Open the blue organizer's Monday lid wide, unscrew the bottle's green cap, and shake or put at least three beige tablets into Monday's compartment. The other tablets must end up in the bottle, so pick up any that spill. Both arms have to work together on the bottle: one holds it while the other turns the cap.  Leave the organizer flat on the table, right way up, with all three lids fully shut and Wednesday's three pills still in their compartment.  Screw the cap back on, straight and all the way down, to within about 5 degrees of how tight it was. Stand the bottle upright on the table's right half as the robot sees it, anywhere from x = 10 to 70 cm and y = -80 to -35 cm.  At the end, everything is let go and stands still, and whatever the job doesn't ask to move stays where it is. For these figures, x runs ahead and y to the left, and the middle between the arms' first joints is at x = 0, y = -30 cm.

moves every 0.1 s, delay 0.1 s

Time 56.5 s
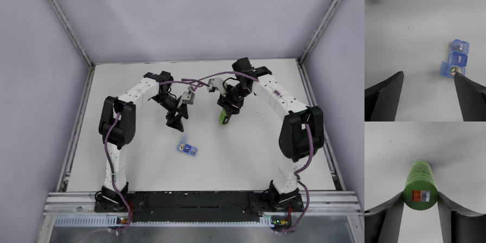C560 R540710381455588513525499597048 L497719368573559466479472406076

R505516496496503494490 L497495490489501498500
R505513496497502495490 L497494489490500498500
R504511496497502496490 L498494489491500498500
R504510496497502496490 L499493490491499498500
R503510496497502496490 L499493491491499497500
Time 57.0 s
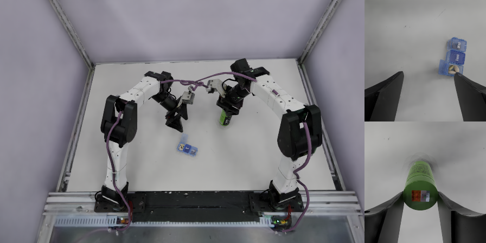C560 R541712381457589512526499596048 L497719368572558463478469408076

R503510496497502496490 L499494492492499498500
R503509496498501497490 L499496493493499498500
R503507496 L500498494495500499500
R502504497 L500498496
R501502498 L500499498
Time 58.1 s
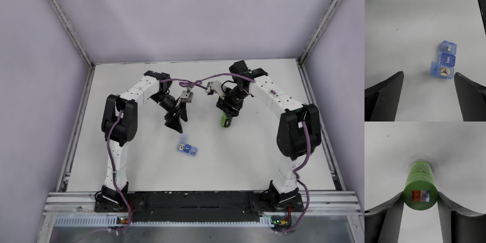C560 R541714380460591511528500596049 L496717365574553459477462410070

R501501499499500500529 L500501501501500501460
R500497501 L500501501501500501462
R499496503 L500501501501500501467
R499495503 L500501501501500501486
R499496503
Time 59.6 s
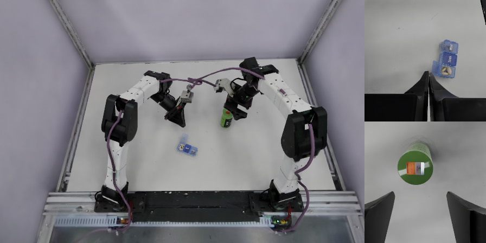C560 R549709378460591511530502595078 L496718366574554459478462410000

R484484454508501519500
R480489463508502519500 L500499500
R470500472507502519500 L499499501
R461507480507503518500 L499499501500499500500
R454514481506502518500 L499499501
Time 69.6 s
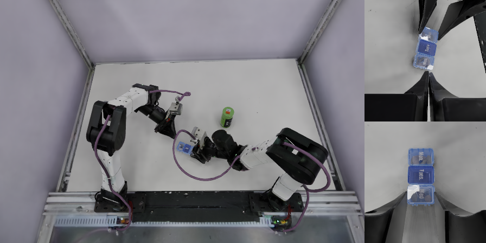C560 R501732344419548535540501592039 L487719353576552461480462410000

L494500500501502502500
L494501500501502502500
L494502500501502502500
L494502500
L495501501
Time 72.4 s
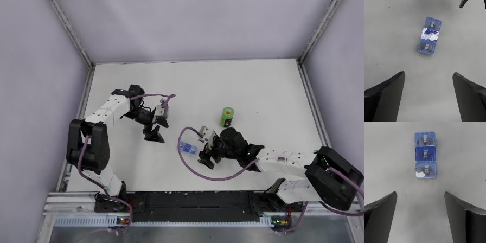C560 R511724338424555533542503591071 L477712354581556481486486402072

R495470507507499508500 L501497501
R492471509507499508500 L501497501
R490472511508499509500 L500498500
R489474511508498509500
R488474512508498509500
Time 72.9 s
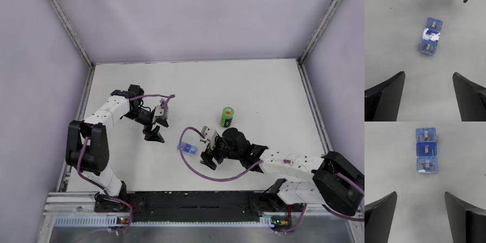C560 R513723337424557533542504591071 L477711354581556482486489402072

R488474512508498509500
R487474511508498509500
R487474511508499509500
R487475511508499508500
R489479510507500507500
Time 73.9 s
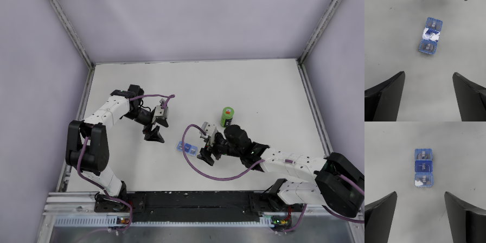C560 R510716340420548535540501591071 L477711354581556482486488402072

R501502499
R501502499
R501502499
R501502499
R501503499
R501503499
R501503499
R501503499
R501502499
hold
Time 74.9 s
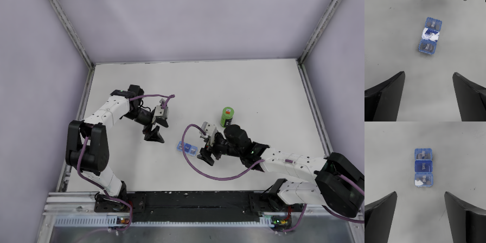C560 R510716340420548535540501591071 L477711354581556482486488402072

hold
hold
hold
hold
hold
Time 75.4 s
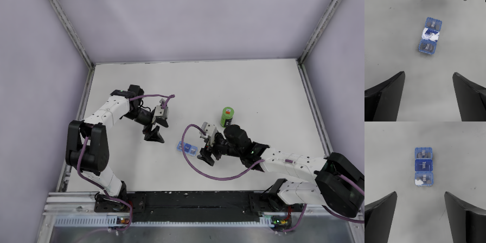C560 R510717340420549535540501591071 L477711354581556482486488402072

hold
hold
hold
hold
hold
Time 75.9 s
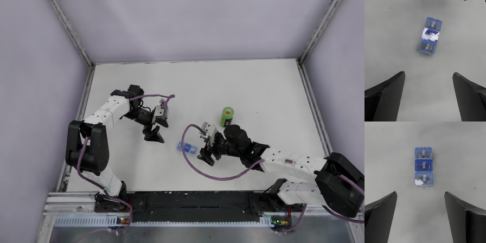C560 R510717340420549535540501591071 L477711354581556482486488402072

hold
hold
hold
hold
hold
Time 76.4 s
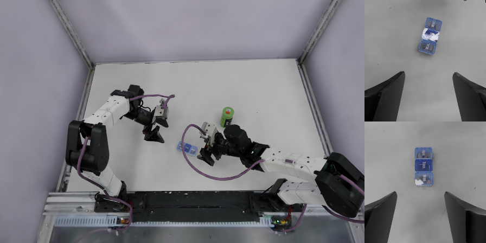C560 R510717340420549535540501591071 L477711354581556482486488402072

done
